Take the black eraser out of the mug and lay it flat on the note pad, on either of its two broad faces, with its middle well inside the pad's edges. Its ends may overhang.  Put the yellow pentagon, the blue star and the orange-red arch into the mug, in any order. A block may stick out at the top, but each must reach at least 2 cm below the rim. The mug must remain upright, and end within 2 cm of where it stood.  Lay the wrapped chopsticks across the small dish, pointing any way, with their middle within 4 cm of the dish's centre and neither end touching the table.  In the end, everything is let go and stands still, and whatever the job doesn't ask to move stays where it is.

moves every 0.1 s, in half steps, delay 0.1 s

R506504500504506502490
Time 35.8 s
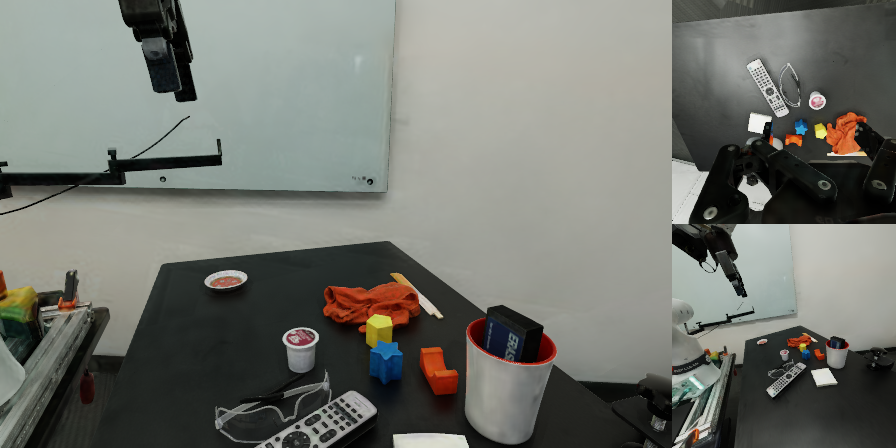C517 R464498344514599497480506598088e335434332

R512508499506510502490
R540522500520534507493
R568536500535554510500
R596550494547576513500
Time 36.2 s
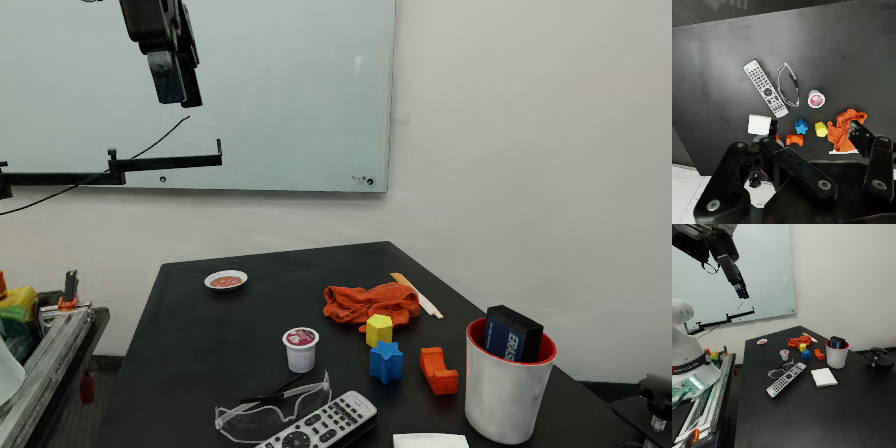C517 R466500345513599501488500599077e338432332

R616558489555588519500
R627562487557594521500
R633562486557598523500
R637562486558598525500
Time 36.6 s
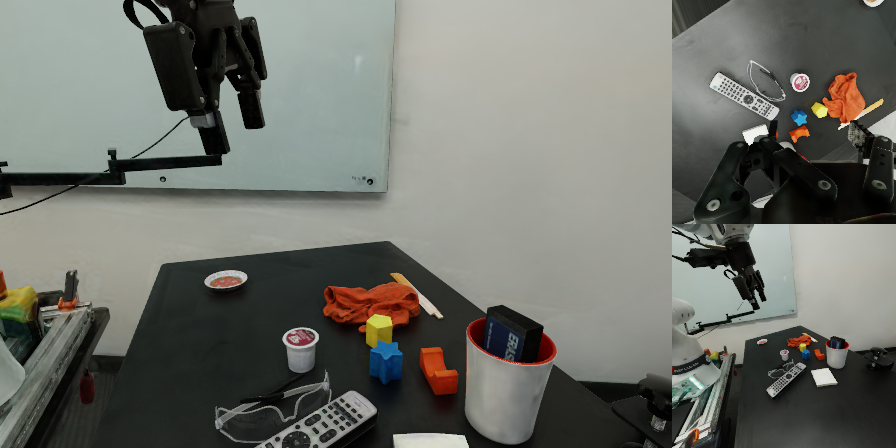C517 R480508345513596525529472592077e353423334

R635560486558598525500
R635560486557598523500
R635560486557598523500
R636560490557596523500
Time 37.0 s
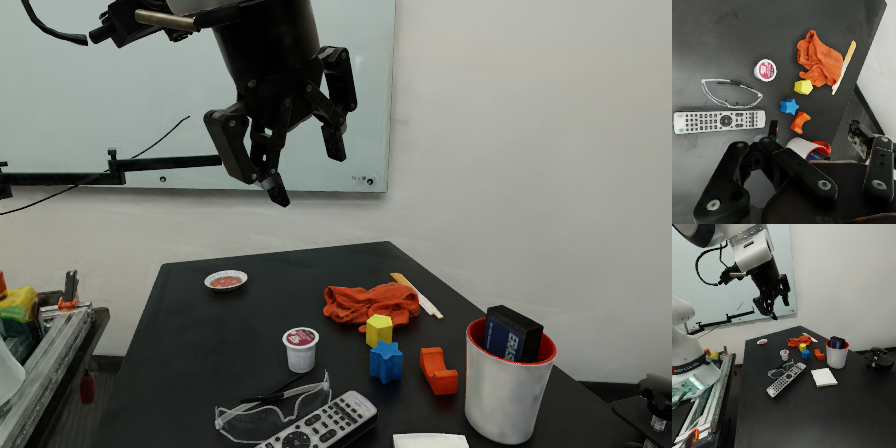C517 R498518344521586546571454554077e374417334

R636562490559596523500
R638562490557596523500
R638564488557596523500
R637564486557594523500
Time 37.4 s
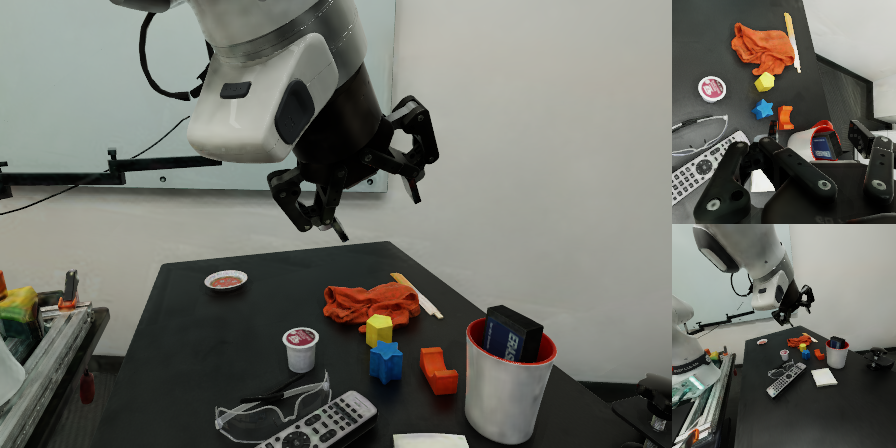C517 R515526343540572557588453497077e393416335

R637566486557594521500
R639566484557596521500
R639568484557596521500
R631566486555590521500
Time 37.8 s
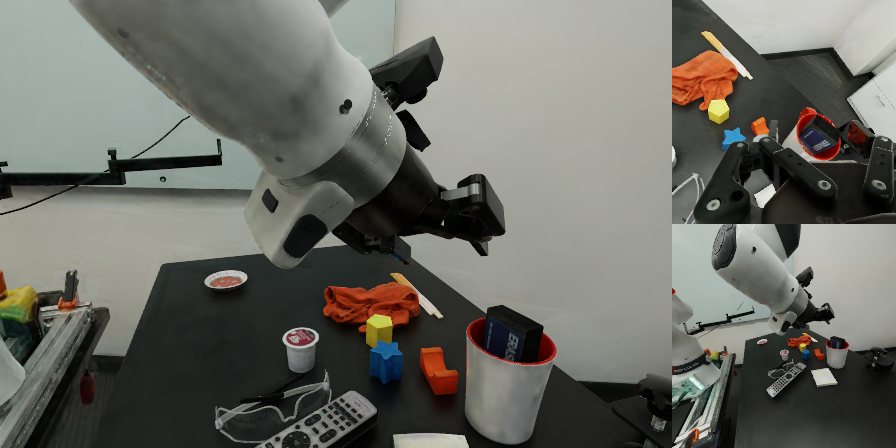C517 R533535342561559553577471443077e411420338

R626562489553584519500
R598546490539564516500
R572532492527544510500
R548514493514526507500
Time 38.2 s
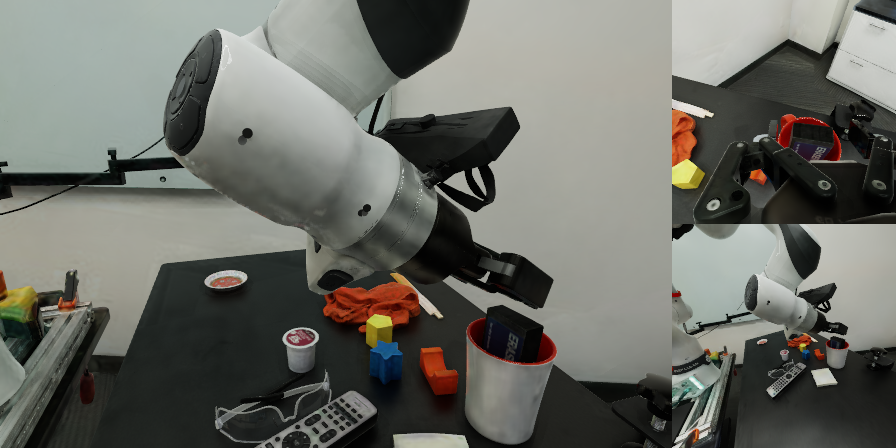C517 R548544341575553540550494414077e425425343

R530502492508516504500
R520496493506510502500
R514494495504506502500
R512496497504506502500
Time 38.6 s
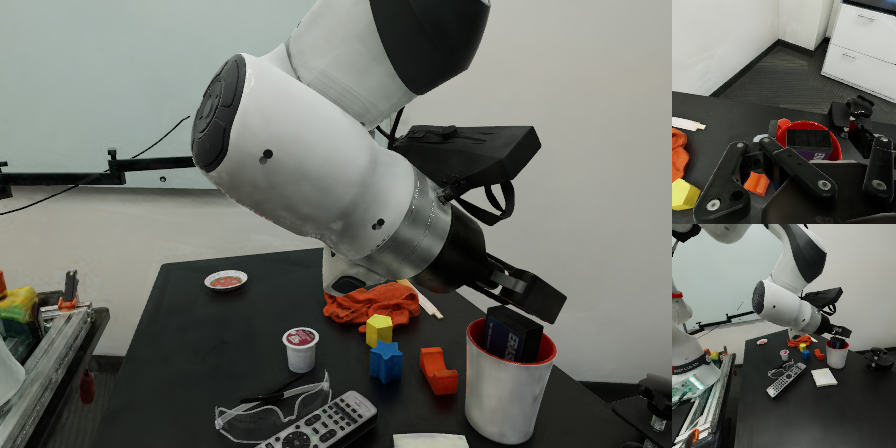C517 R551546340576553537545498411077e428427344

R512496497
R510498497
R508500500
R504502502
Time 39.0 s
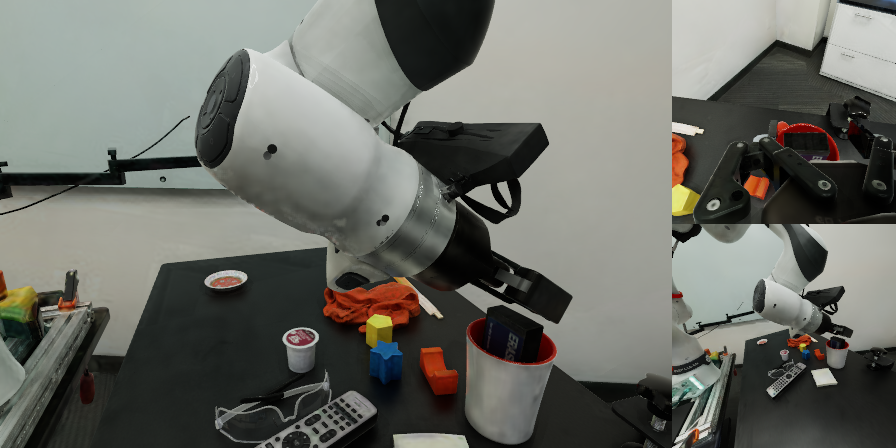C517 R552545340577553536543500410077e429427344

hold
hold
hold
hold
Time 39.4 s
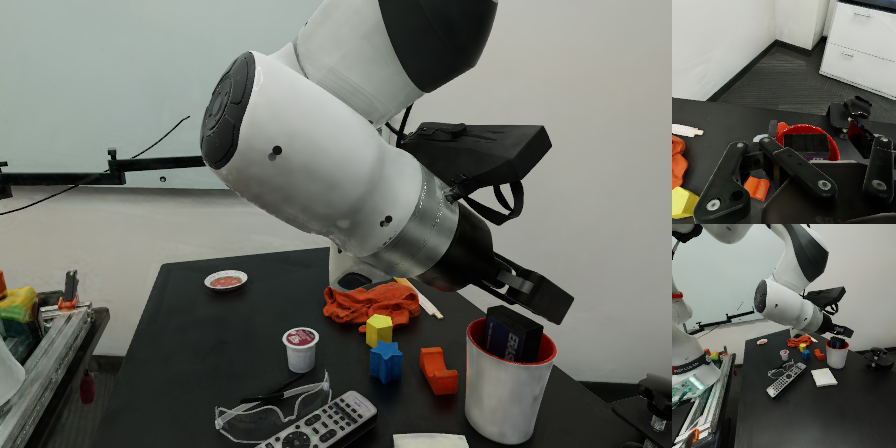C517 R553545340577553536542500409077e429428344

hold
R496512500
R494526502
R492540502
R490550505
R494546504498496496500
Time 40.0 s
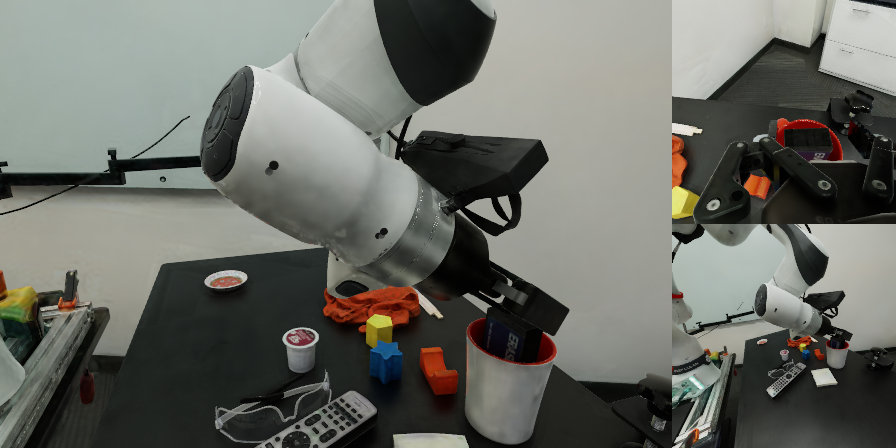C517 R552549340576554535541502409077e431429345

R498538504498494494500
R500524504498494494500
R504512502498494494500
R504502500498496494500
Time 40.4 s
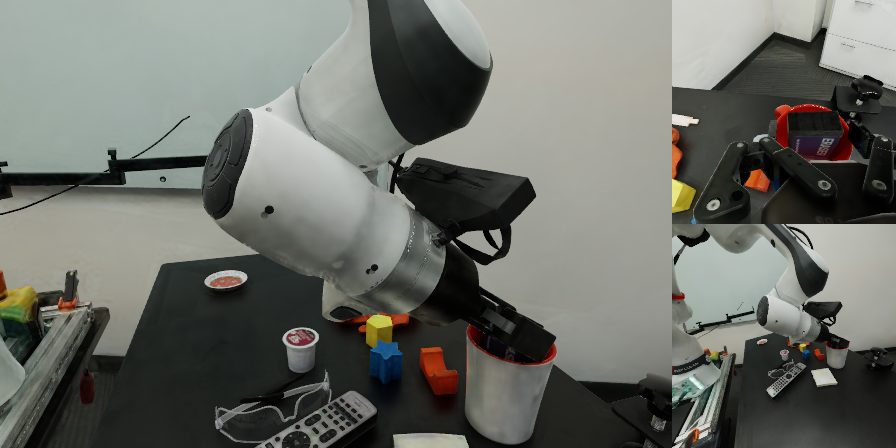C517 R551555340576555535541501409077e434431345

R504496500500496492500
R502494502500496492500
R502496502500494494500
R502496502500494494460
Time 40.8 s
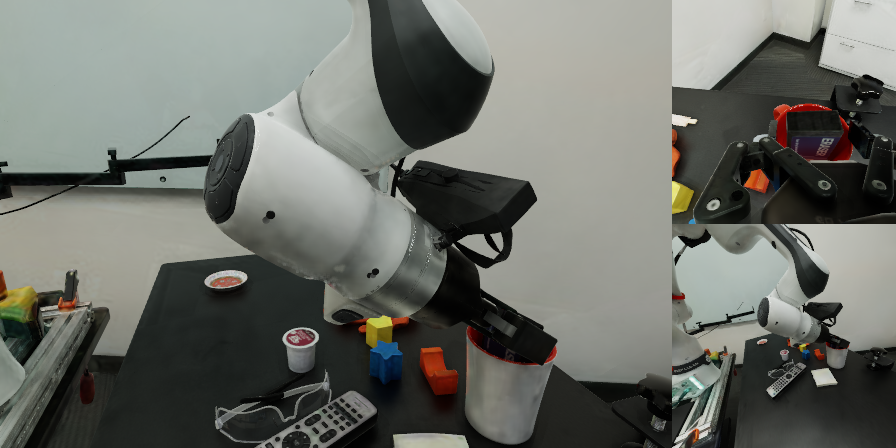C517 R551556340576555535541501409077e434431346

R500498500500496494460
R498498496500498496460
R498500494500500498460
R496500494500500500460
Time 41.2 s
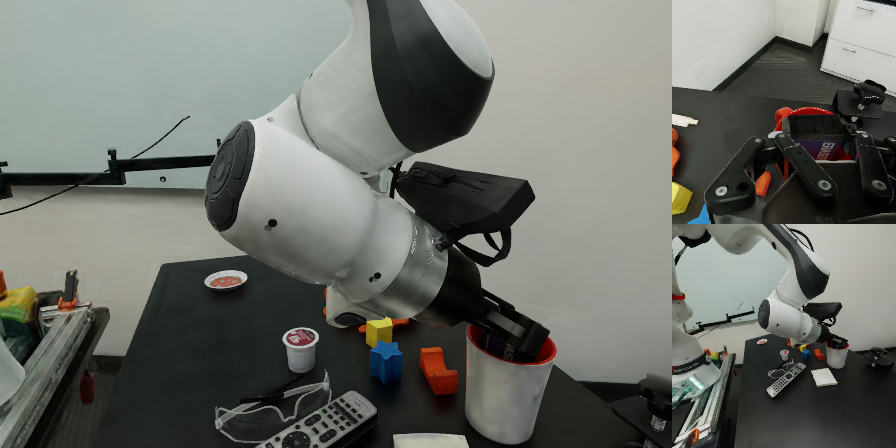C517 R552555341577553536542500409052e435432345

R496500496500500500460
R496500500500500500460
R496500500500500500460
R496500500
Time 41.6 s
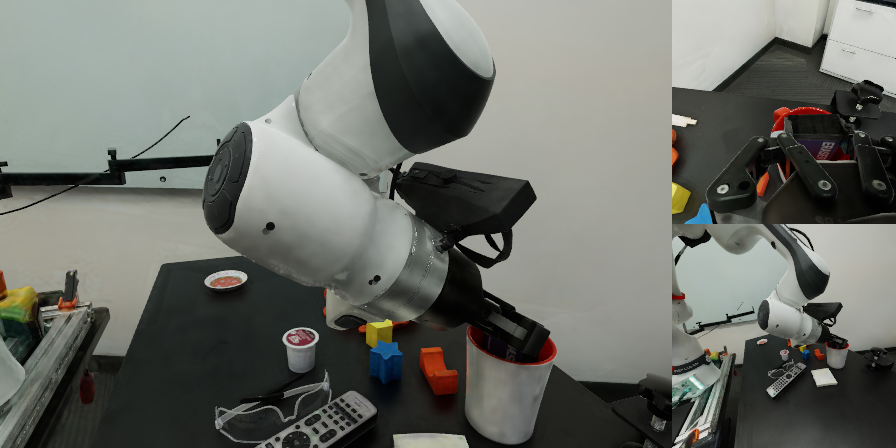C517 R552555340577553536542500409050e434431345

R496500500
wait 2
R496496498
R494492496498502502490
R494466492
R491440490
R493408490
R494382492498502504490
R496368496
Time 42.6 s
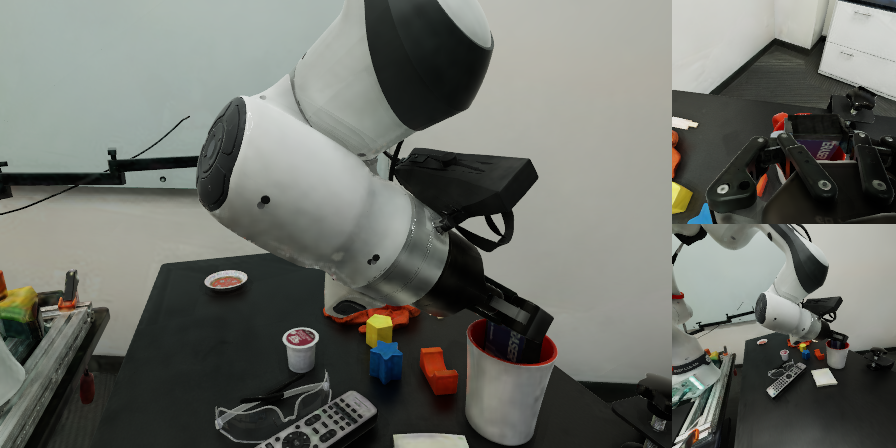C517 R552549339577553535543498409050e431429344

R494364502
R488376509494496504490
R483390513488488505490
R471422510468472508490
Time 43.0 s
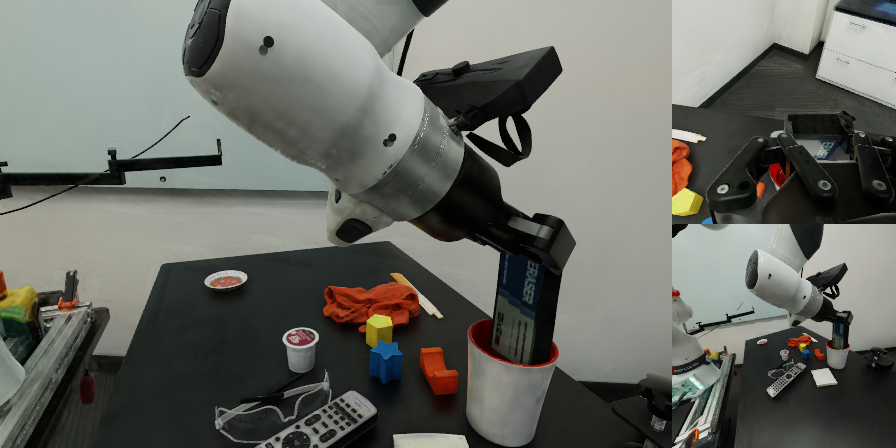C517 R552532338577553536544496410050e420423342

R460448504451458511490
R452470499435448514490
R450482495425442512490
R449484491421440513490
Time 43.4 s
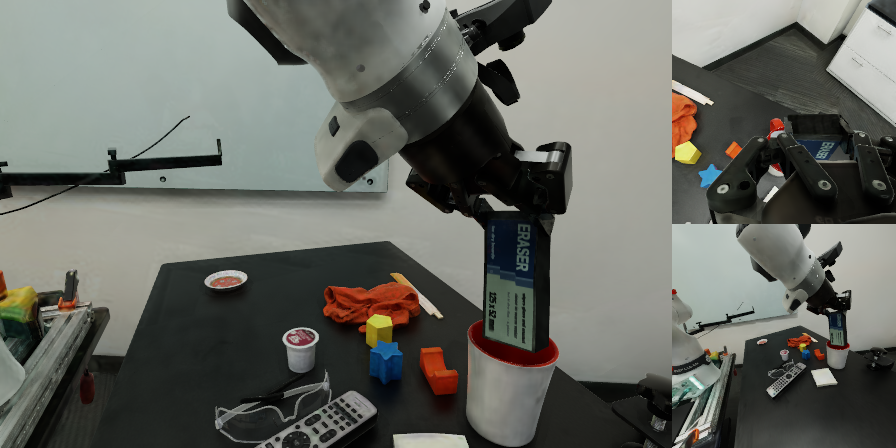C517 R546526338564567538565478427050e412420341

R451484489418438511490
R453496487418438509490
R455508487418436507490
R457546488418436505490
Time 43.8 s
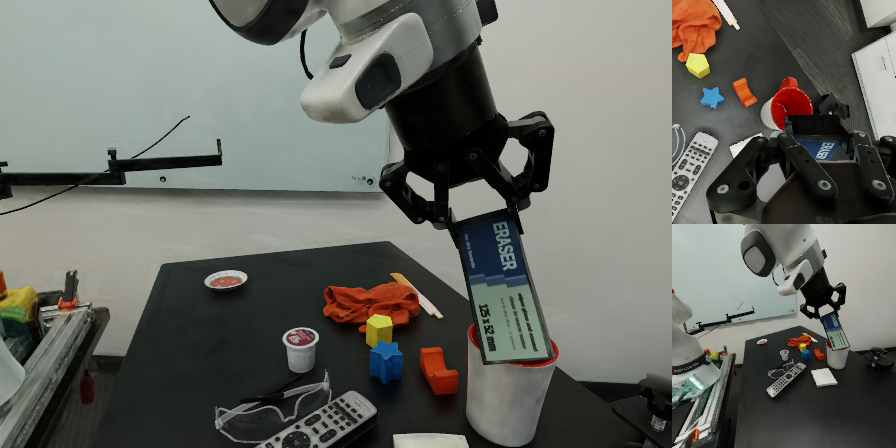C517 R537528335546585525587462469050e408418340

R459578490420436503490
R463604492422436503490
R484578497444454499490
R496574498452460499490
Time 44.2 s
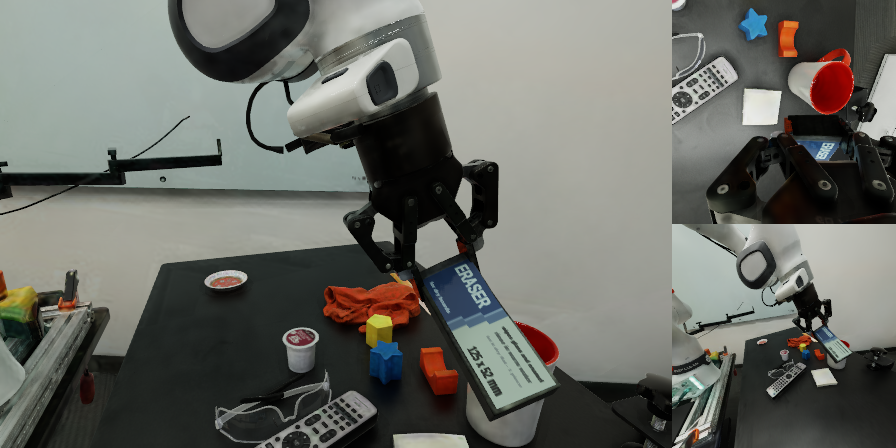C517 R527541332535594502592465517050e408418340

R508552502462468496490
R510556499460466496490
R510552503464468494490
R508564508460464496490
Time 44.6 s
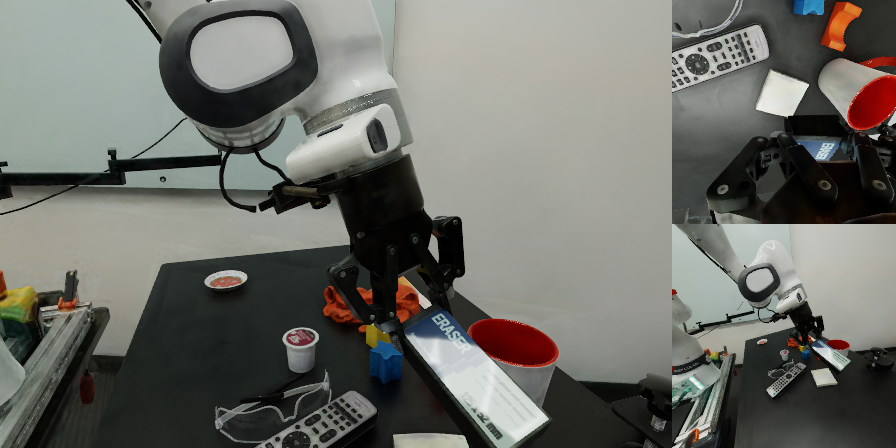C517 R523553329532594487587475542050e414420341

R509558510464466496490
R507570512460462498490
R519550513470470496490
R521560511464464496490
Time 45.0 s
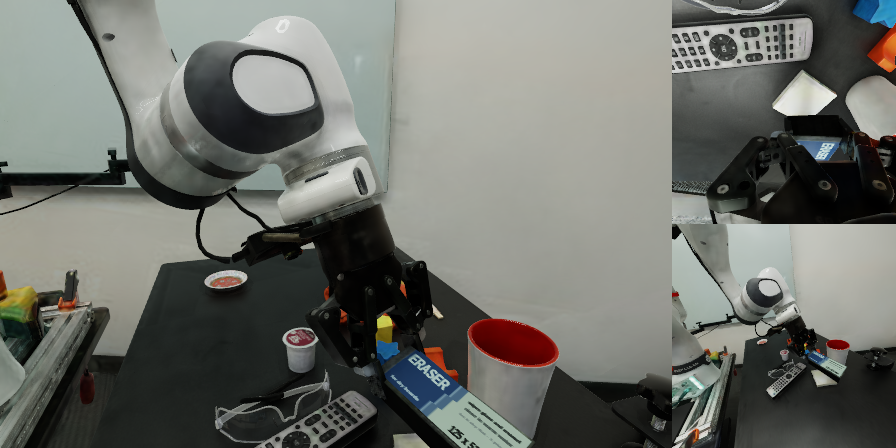C517 R517564327533591474579489561050e421423346

R529542512474472494490
R531534514478476495490
R533526518484480495490
R535514520492486494490
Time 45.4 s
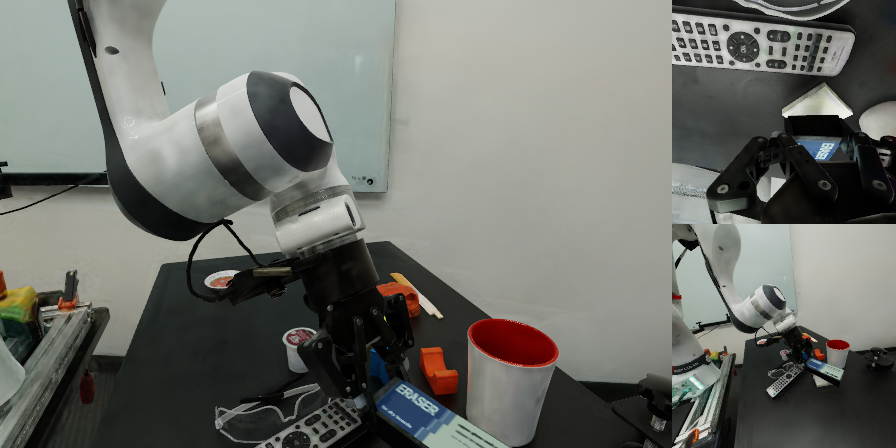C517 R515572326535587465570500571050e427428355

R533504520498490494490
R533496522502494494490
R531492522504494494490
R529492524504494494490
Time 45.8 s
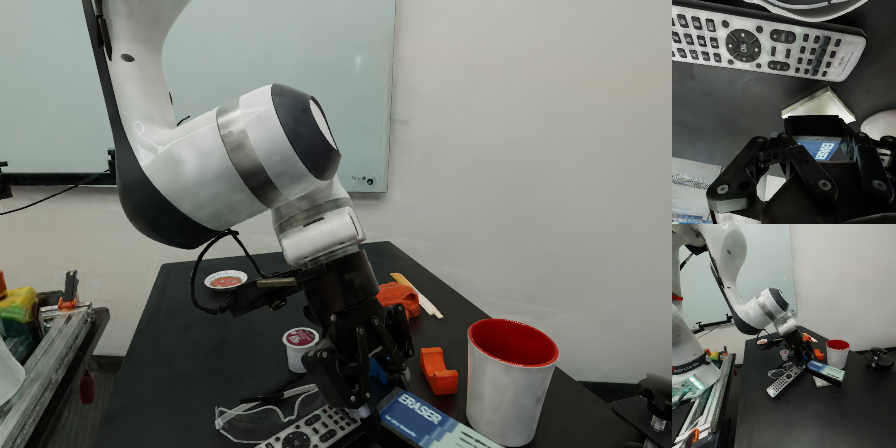C517 R516574325536585462568503573050e430430358

R527492524504494494490
R523494521504496494490
R515498513
R508500506
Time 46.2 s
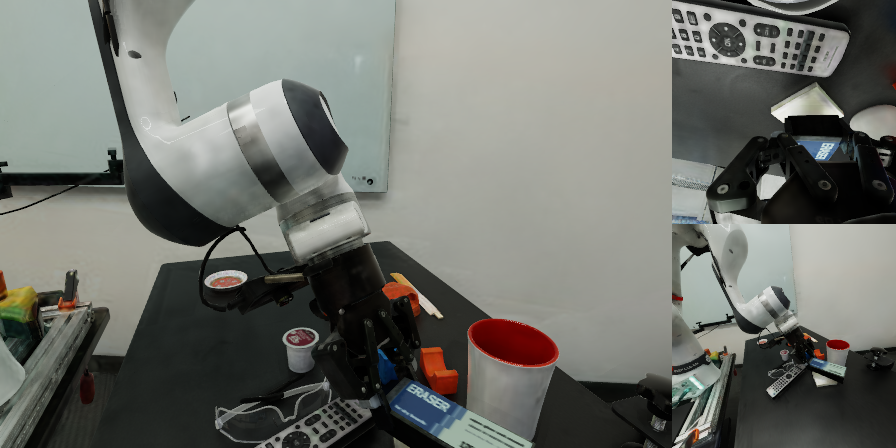C517 R519572328539585465567500574050e430430359

hold
hold
hold
hold
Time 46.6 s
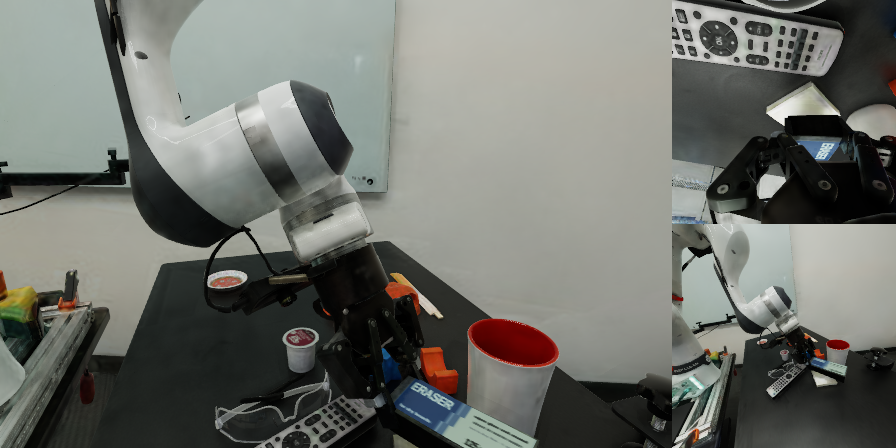C517 R520573328540585465567500575050e431431360

hold
R498510500
R498522500
R500532500
R504542498
R506540500
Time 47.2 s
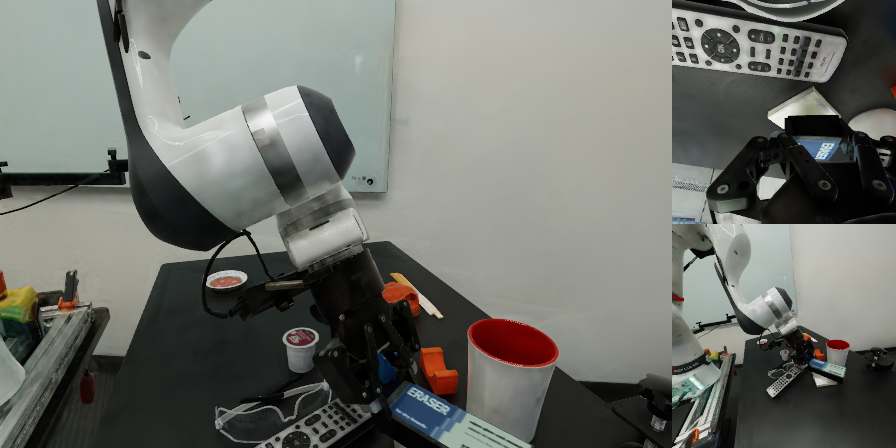C517 R519575328540585465567500575050e432433361

R506538500
R508530502
R506520500
R506512500
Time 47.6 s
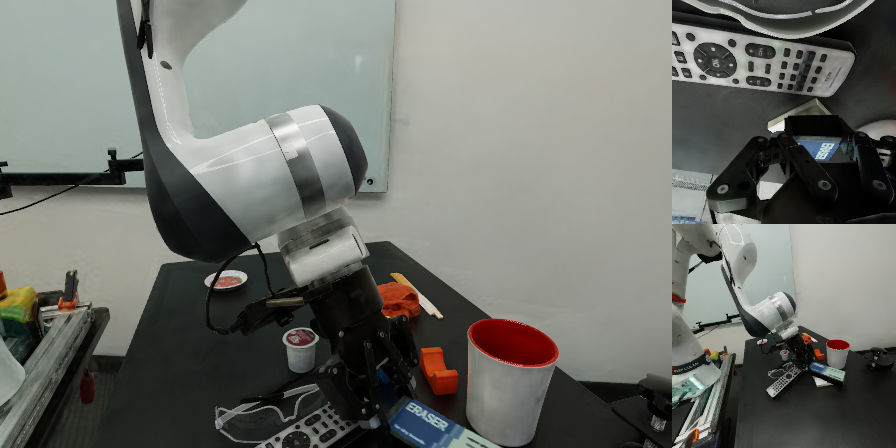C517 R519579328540584464567500575050e436436364

R504508500
R504506502502500500520
R504506502502500500520
R502504502502500500520
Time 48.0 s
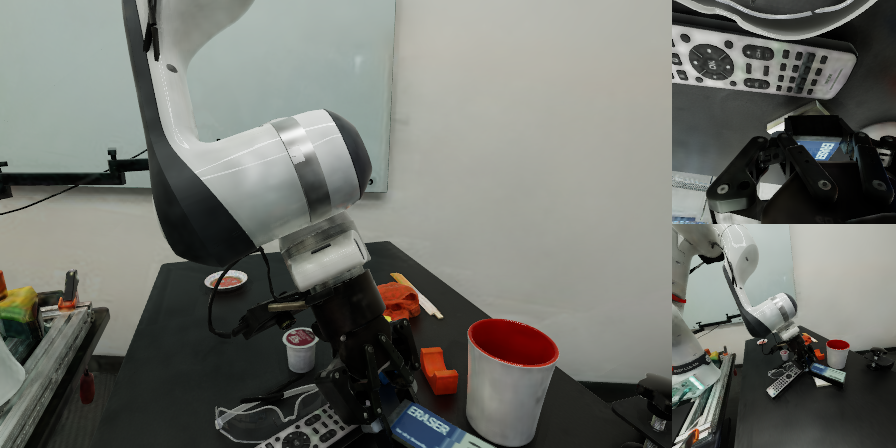C517 R519580328540585464567500575053e437437364

R502502500500500500511
hold
hold
hold
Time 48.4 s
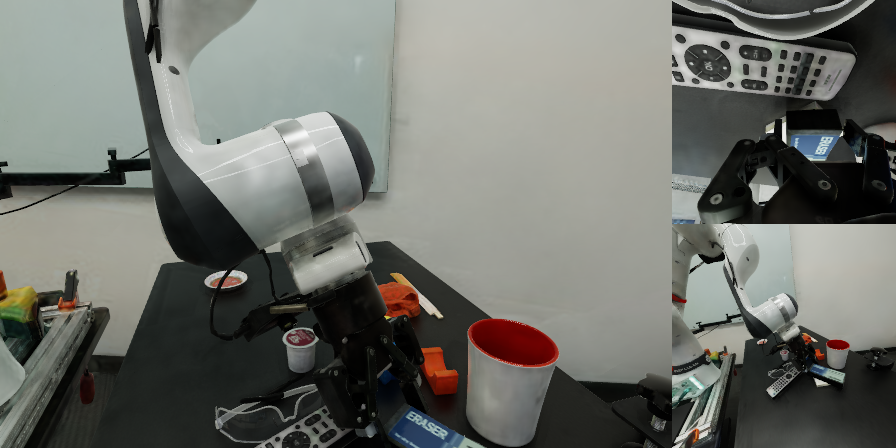C517 R520581328540585465567500575068e437437363

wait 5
R496486500
R492474504
R488450509
R481428513
R476426531502494508500
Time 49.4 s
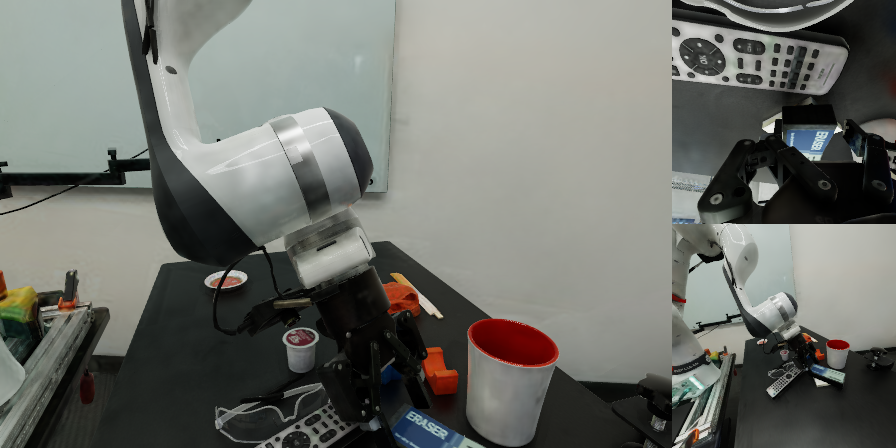C517 R521578329540585465567500575068e436436362

R471432550507490516500
R470456574513482523485
R469474580514480527485
R473486592516476531489
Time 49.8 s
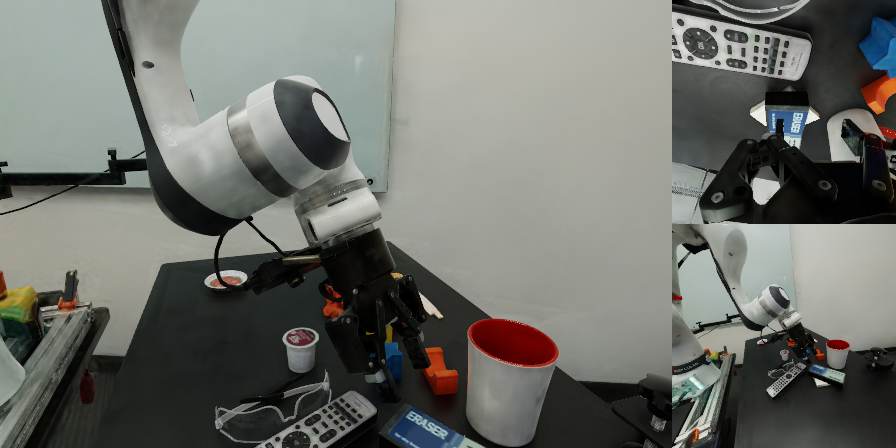C517 R521570337537588469563501578060e428429357

R477490578516478529500
R481492593518472533500
R482492575516476529500
R486492605520468537500
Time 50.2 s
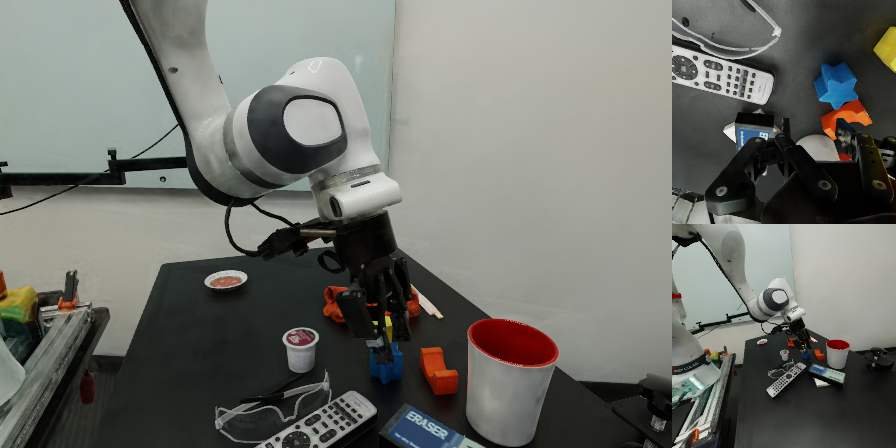C517 R520570352526595481554502584053e426427352

R493494623522464541500
R498496640525460547500
R504508610520468537500
R508526576515476525500
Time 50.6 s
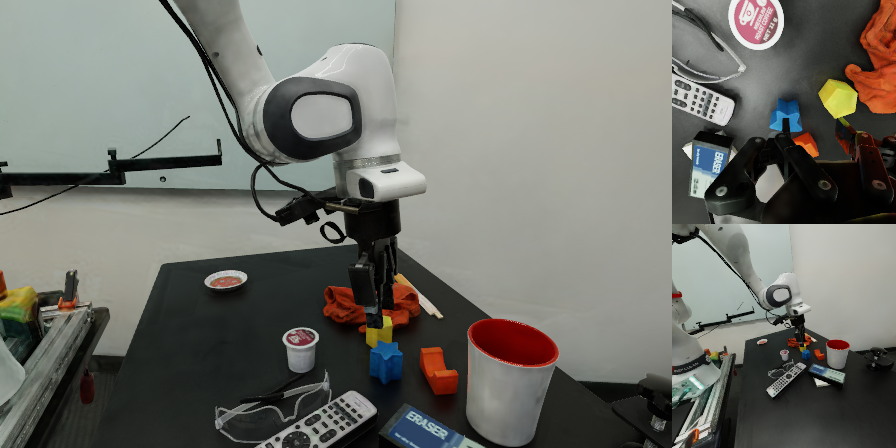C517 R518568370509599495538502592053e427427351

R508534534509488516500
R505532510505494510500
R502520500502498508500
R502510500502498506500
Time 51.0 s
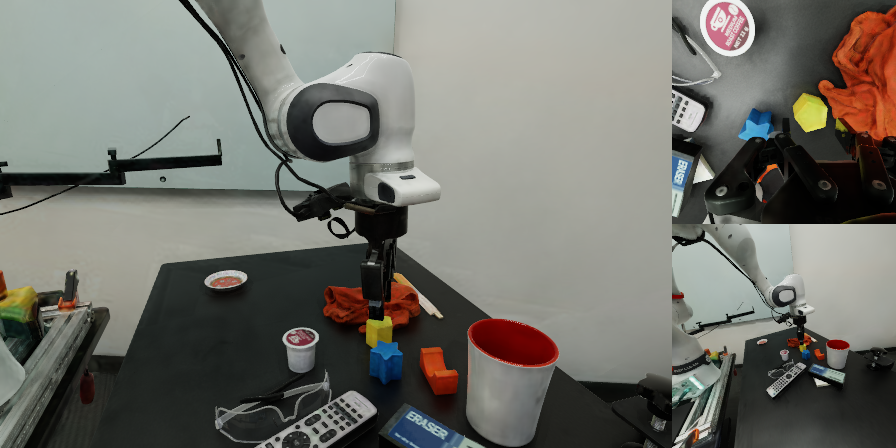C517 R519571377502600499532500595053e431430352

R500504502
hold
hold
hold
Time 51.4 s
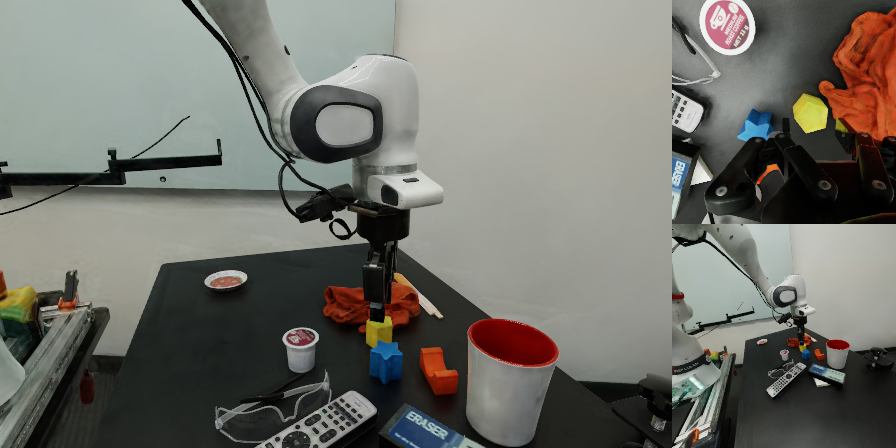C517 R519572377501600500531500595053e432430352

hold
hold
hold
hold
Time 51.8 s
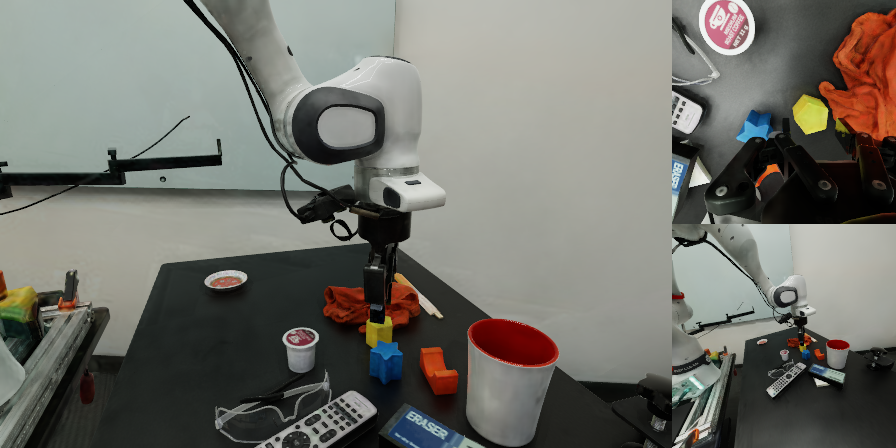C517 R519572377500600500531500595053e433431352

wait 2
R500498500500506500507
R500498500500512500507
R500498500500540500505
R500498500498566500500
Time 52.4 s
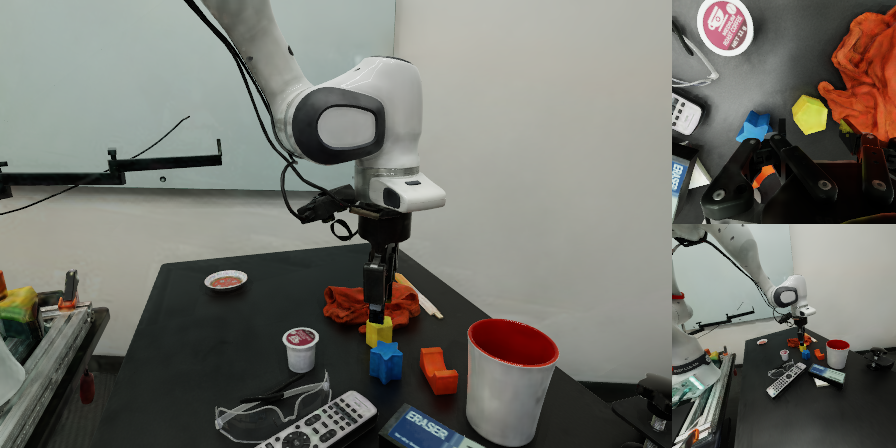C517 R519572377500600501534499594061e433431352

R498500500498590500500
R498500502496604498500
R496500504496612498500
R496498504496616500500
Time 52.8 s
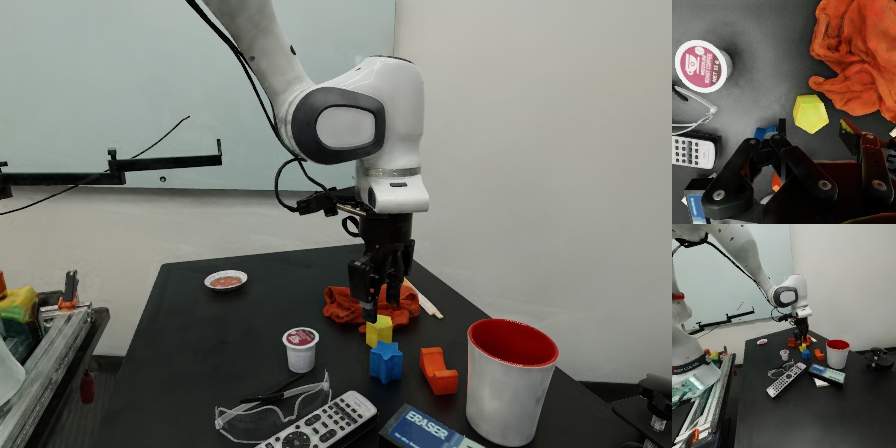C517 R519572377499600501569500572061e432431353

R496500504498616500500
R496498502498614500500
R498508500496592498500
R498516500496572498500
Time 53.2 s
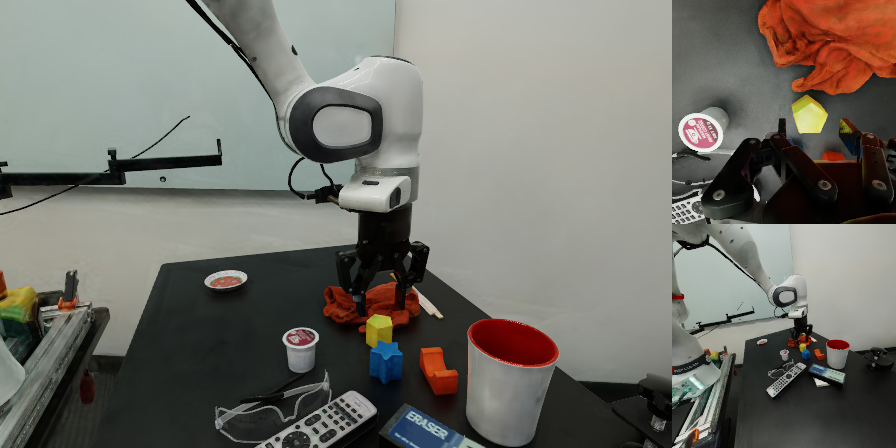C517 R519572378499600501597500524061e432431356

R498526500496546498500
R500532500498528498500
R504530498498516498500
R508526498498510496500
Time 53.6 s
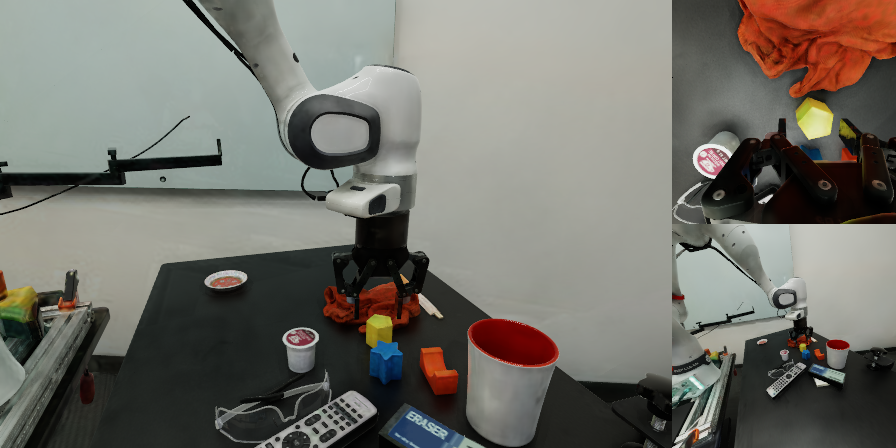C517 R517575378498600501600502503061e432432358

R510518499498508494500
R512512499498508494500
R510506499498508494500
R510504501498506494500
